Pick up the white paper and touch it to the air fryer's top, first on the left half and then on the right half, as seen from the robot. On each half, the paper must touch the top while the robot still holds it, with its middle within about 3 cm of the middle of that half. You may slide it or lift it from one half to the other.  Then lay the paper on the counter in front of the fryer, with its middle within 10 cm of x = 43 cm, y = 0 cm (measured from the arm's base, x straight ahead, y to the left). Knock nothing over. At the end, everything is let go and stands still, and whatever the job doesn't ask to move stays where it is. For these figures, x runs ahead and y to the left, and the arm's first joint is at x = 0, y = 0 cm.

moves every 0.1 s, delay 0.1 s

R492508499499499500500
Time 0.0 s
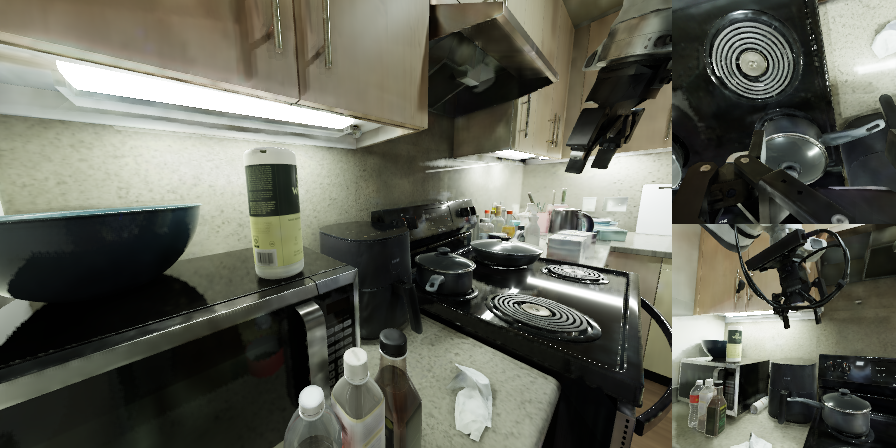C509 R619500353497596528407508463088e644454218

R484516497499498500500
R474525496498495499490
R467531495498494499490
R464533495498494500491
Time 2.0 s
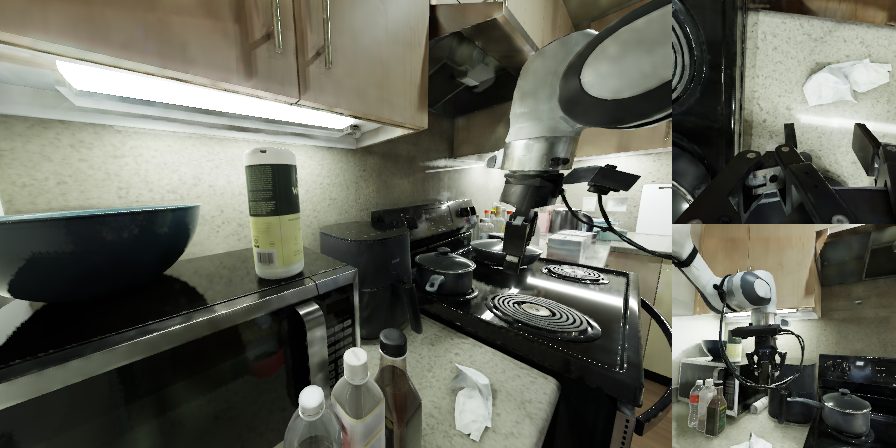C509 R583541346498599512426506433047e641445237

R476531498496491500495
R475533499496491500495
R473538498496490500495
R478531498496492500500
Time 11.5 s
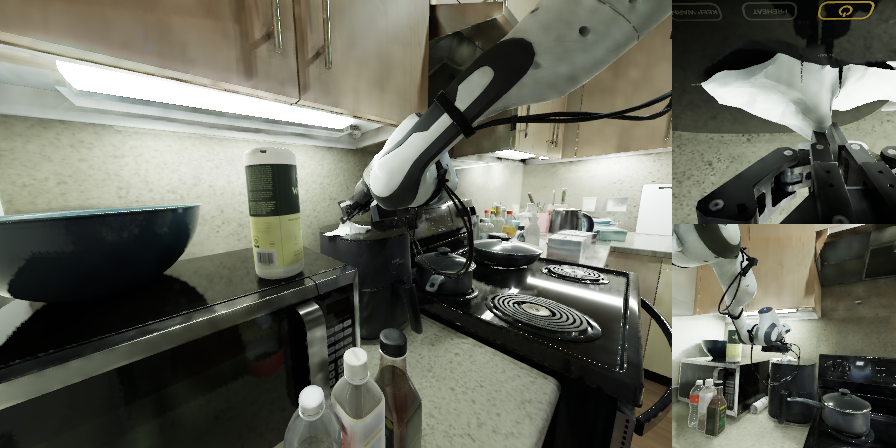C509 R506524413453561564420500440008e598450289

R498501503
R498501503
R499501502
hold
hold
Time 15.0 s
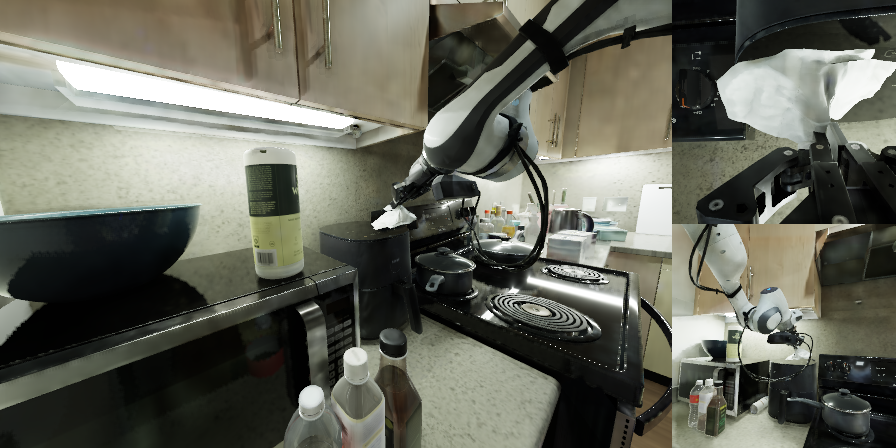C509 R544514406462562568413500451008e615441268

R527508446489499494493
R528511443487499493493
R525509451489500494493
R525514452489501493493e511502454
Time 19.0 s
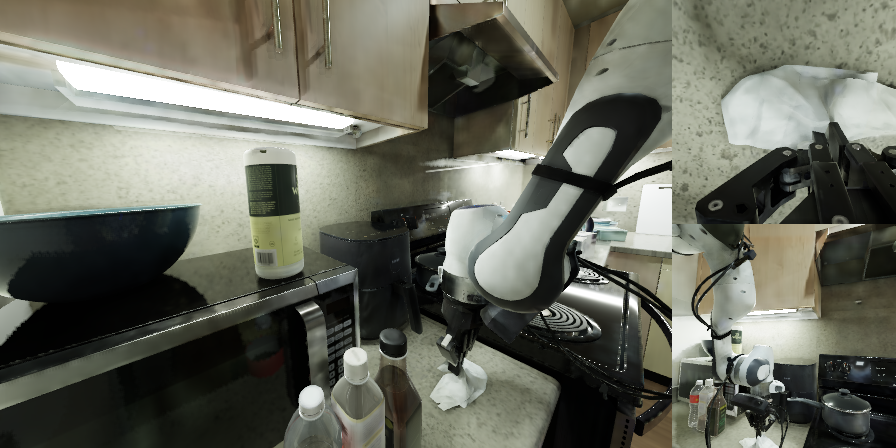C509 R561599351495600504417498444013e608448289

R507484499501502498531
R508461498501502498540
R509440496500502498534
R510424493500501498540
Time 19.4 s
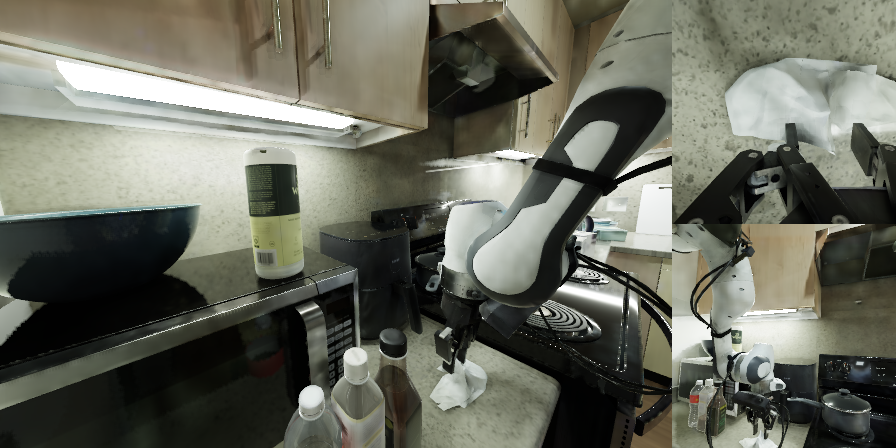C509 R561596353495600504417498445049e609446285

R511416490500501498534
R511438488500500498525
R510462487500500498517
R508485487499500498507
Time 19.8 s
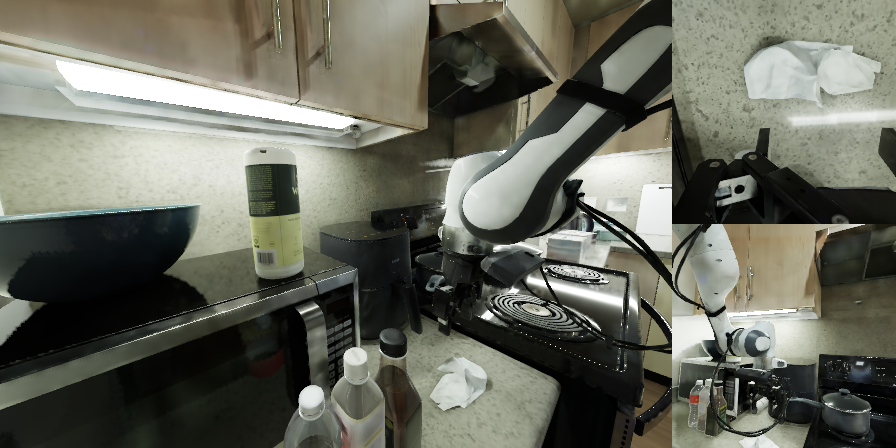C509 R561575354495600506417499445085e612442269

R508498487
R508503487
R507502488
R505500491
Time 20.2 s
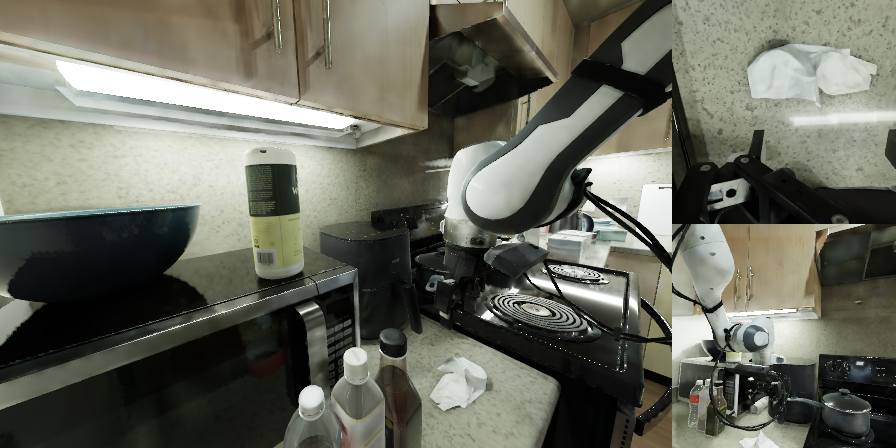C509 R562573352496600506417500445088e613441265

R504497494
R502496497
R501496499
R500498499
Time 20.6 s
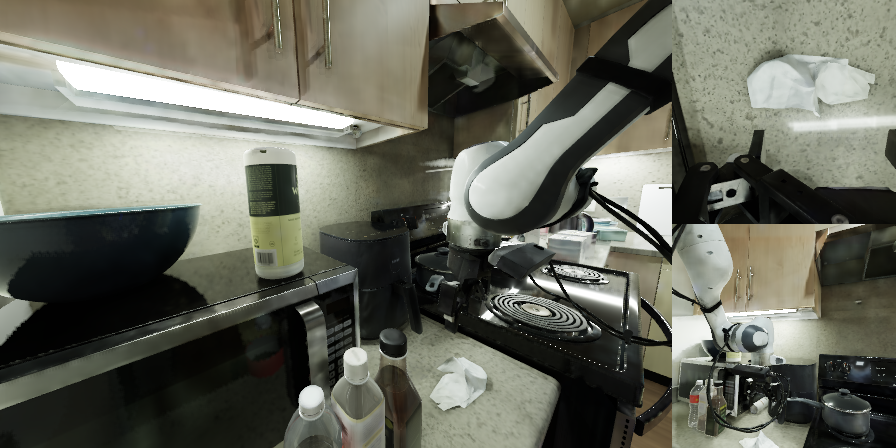C509 R563573351497600504416500445088e613441264

hold
hold
hold
hold
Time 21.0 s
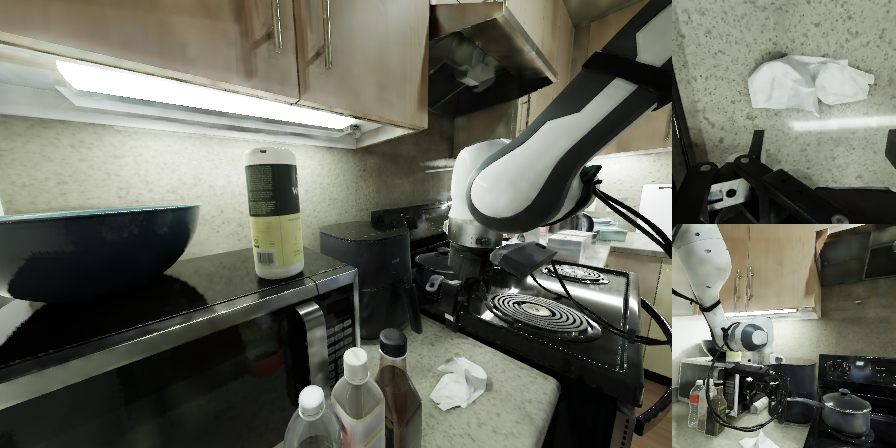C509 R564573350497600505416500445088e614441263

hold
hold
hold
hold
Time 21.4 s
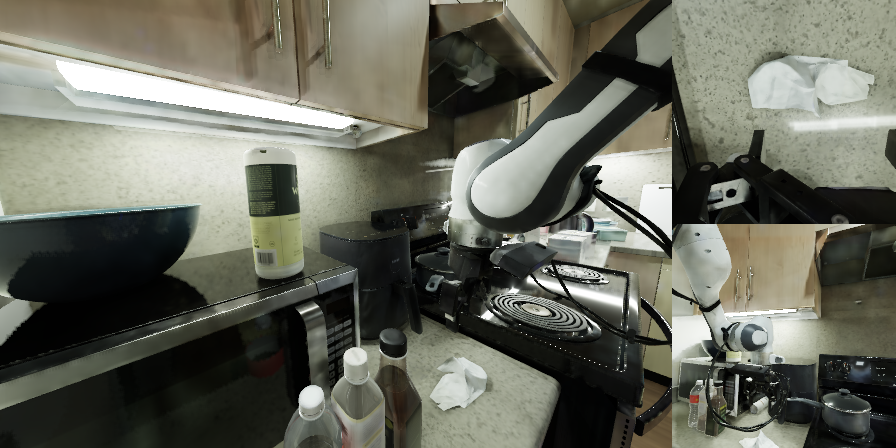C509 R564573350497600505416500445088e614441263

hold
hold
hold
hold
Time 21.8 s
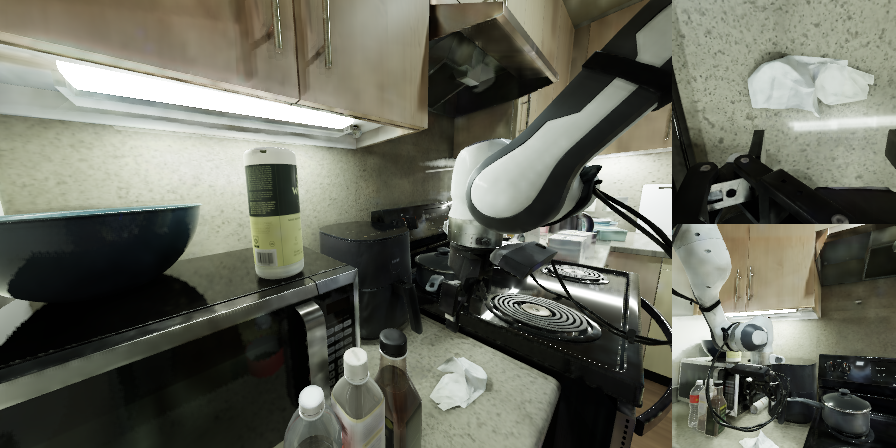C509 R564573350497600505416500445088e614441263

hold
hold
hold
hold
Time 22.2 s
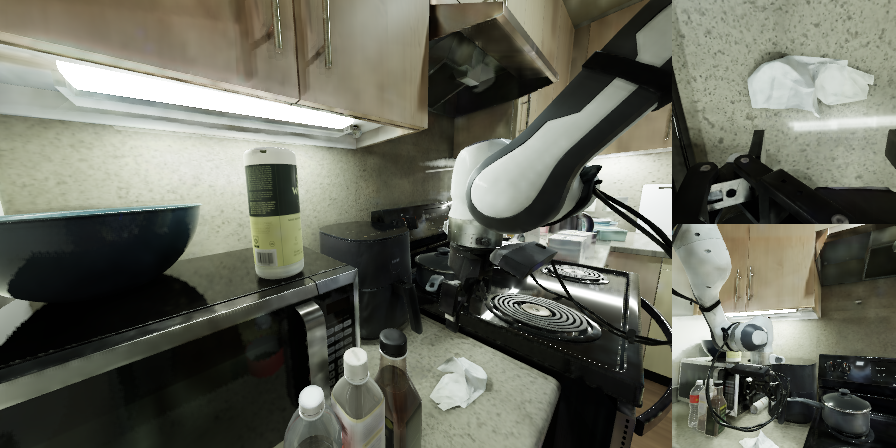C509 R564573350497600505417500445088e614441263

done
